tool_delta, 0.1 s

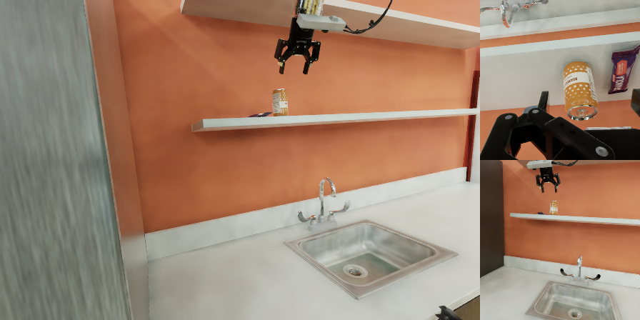R 193 -172 825, -14 88 45, -96 0 -29, 87. Camera 591, -1 13 99, 100 6 0

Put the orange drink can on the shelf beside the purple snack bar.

done
